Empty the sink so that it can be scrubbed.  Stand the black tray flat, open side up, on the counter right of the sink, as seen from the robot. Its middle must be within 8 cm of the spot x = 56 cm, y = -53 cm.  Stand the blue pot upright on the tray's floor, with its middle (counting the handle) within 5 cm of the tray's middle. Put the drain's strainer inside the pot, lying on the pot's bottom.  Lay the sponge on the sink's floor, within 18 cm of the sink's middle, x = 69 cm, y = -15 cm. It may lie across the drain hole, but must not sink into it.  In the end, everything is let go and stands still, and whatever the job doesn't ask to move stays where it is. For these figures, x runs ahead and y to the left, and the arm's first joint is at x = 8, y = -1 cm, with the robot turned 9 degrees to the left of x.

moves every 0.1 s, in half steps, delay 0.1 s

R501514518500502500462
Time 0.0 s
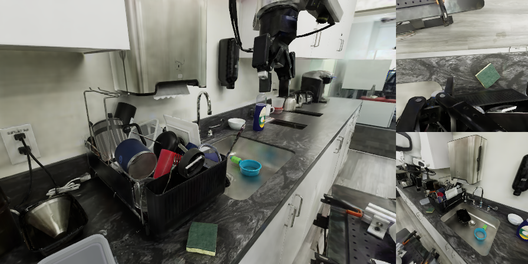C520 R542522352499596472429479433088e650440318

R502526536500504502462
R505554574502510504465
R509576608504512506475
R515598635504516506485
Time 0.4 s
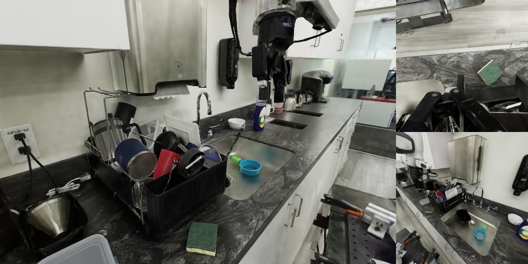C520 R542525357497596472427478435060e648439320

R518610651504516506494
R517616657504516504500
R517616659506516504500
R515616659506516504500
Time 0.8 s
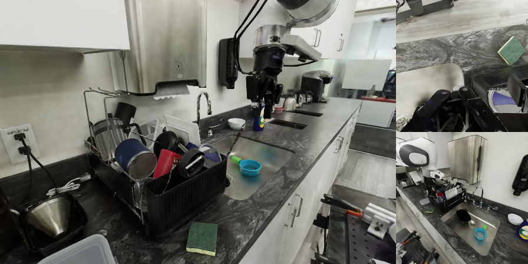C520 R544540379490596474422476443049e640438326

R513616658506516504500
R511616658504516504500
R505614660502518506500
R501612662502518506500
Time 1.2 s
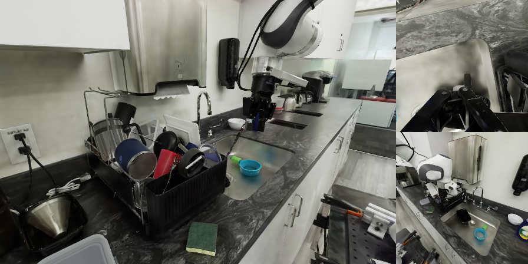C520 R547556398486597478418476448049e630437335

R499614666502518506500
R499616666502518506500
R497620667505518508500
R487630659505518508500
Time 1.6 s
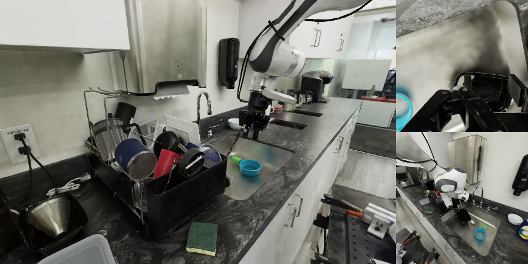C520 R549574423480596482413474458049e614443352

R478640652505518508500
R459654633505518508500
R442664616505520508500
R432658587503518508500
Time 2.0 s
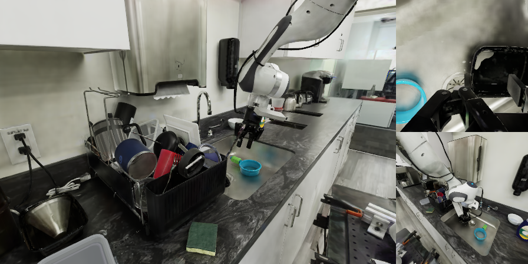C520 R549590441475596486410472466049e603452367

R426646565503516508500
R439608546502510506500
R450574535502508506500
R468538528502504506500
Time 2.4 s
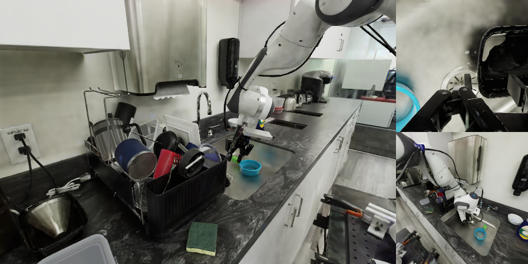C520 R540614450473596490408471473049e592469380

R480514523502504506500
R489502519502502506500
R493498515
R495500510
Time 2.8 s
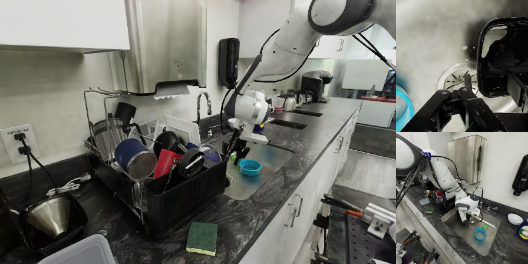C520 R537617453472595491408470474049e590473382

R494502506
R496502504
R498504504
R498504502
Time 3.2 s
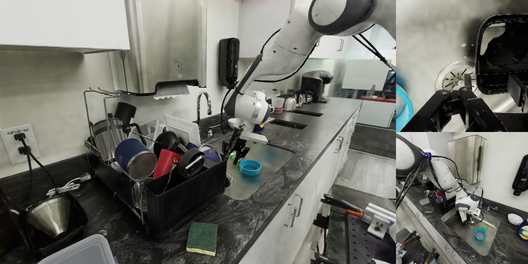C520 R537617453470595491408469474049e591473383

hold
hold
hold
hold
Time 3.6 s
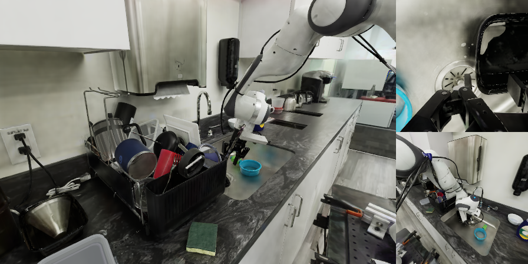C520 R537617454470595491409468474049e590474383

hold
R498514496
R494530494
R487556489
R483578487
R479586487
R479588491
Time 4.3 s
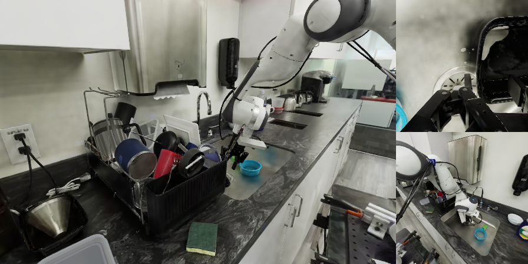C520 R535624451470595491409468474049e589478385

R478580497
R478570501
R480552505
R484538505
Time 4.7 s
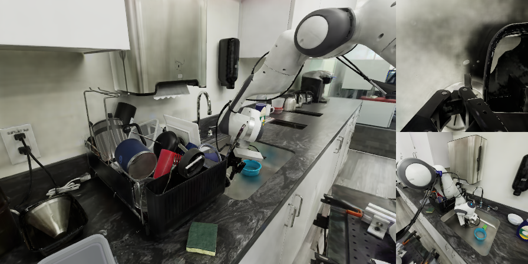C520 R532636449470595491408469474049e586486388

R488522507500500502460
R492510507500500502460
R496502506500500500460
R498500504500500500464
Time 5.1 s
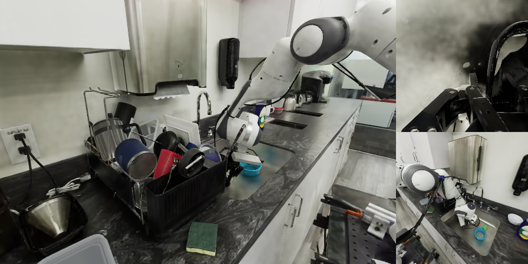C520 R531640450470595491409469475032e585490389

R500498500498500500473
R502500500498500500483
R502500498498500500492
R502500498498500500494
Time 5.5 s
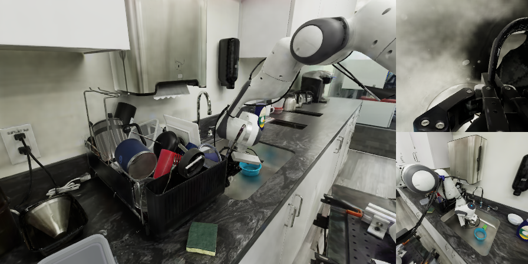C520 R530640450470595492409468475006e585490389

R502500498498500500494
R504478498498500500494
R506454498
R512406499
R522360499
R557328490498504498494
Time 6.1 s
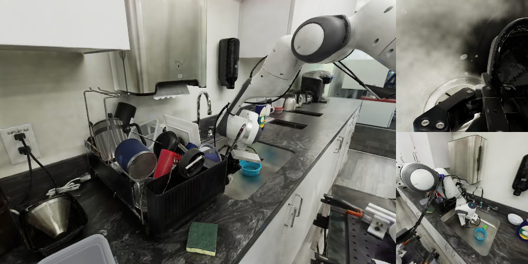C520 R530636452468595492409467474006e586487389

R593312480496510496494
R630318467496516494494
R653330458494520494494
R672350460494524494494
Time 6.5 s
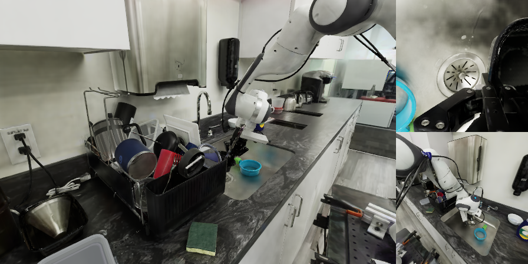C520 R540613457467594495408467479006e593471383

R680366466494526496494
R685394486494530496494
R687416501494532498494
R684444520494534498494
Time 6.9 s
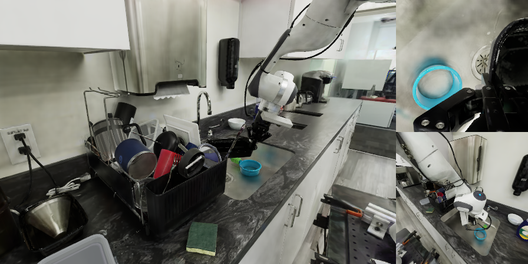C520 R566596459468595499406468492006e605457375

R679464534494534498494
R675478544496532496494
R670486551496532496494
R664488559496530498494
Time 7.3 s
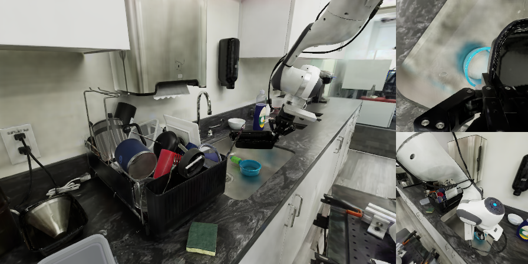C520 R591592466469595503405469507006e614453375

R663490569496530498494
R666496577496530498494
R666502583496530496494
R666504585496532496494
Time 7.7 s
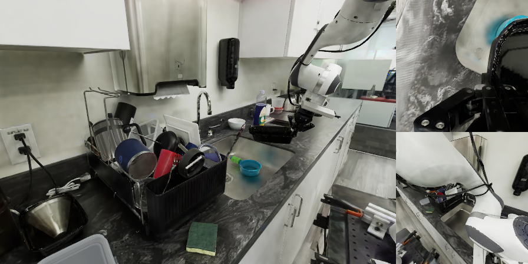C520 R621590477470595509408469525006e621455380

R664506587496532498494
R644506581496530498494
R627506576496528498494
R586526556496522500494
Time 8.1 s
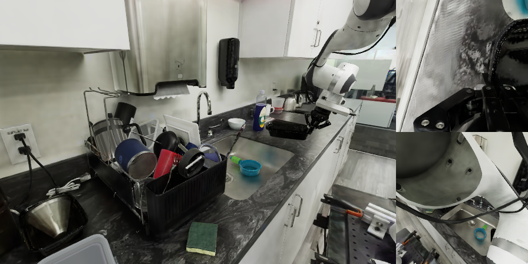C520 R647590487473596512413471539006e627462387

R551544543498516500494
R518556527498510500494
R501560518
R493548515
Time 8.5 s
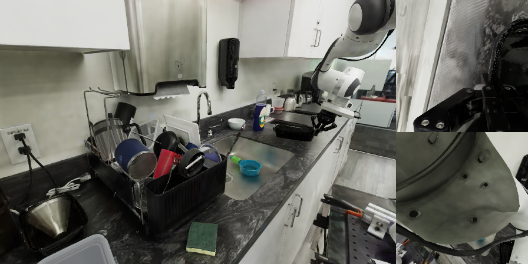C520 R657595492474596513416471545006e630468393

R495534516
R499516516
R503506514
R505504510
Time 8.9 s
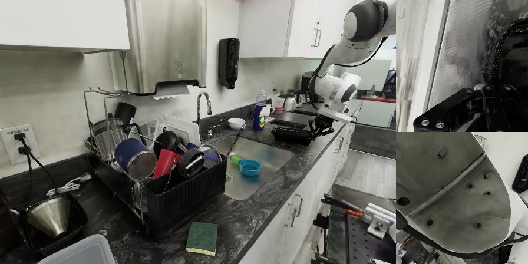C520 R655601493474596512416471546006e630472396

R505504508
R502504506502500498540
R502504504500500498540
R500504502500500500540
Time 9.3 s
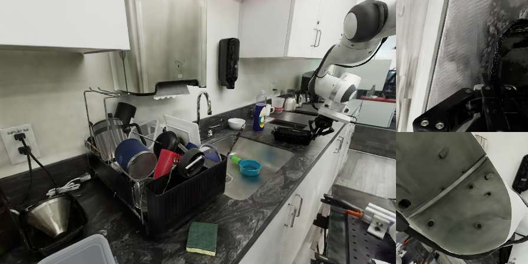C520 R656602494474596513416471546012e630472396

R500500502500500500540
R498496502500500500534
R498494502500500500524
R498494500500500500515
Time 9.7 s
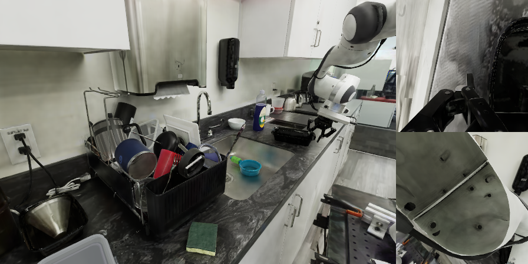C520 R656603494475596513416471546049e630473397

R498496498500500500506
R498496496
R498496496
R498496496
R498496496
R498496496
R498496496
R498496496
R505474492
R511452489
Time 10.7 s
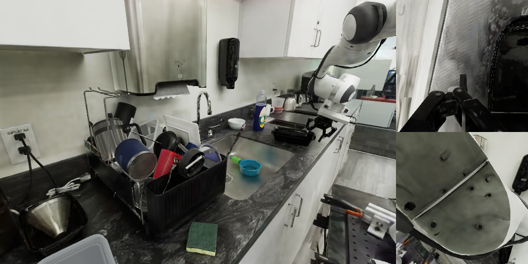C520 R656602494475596514416471546059e630473397

R511422483498500500505
R510400473498500502505
R470414468496488498500
R431436465496476496500
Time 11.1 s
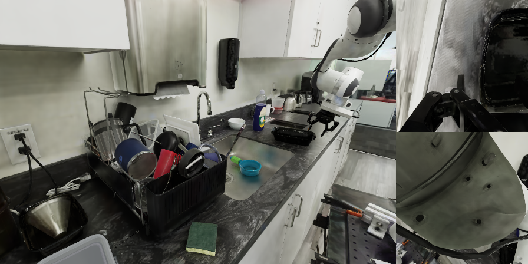C520 R658593495475596516415471545064e630468394

R373468464495462492500
R335492467495454488500
R313504468495448486500
R312508473499444484500
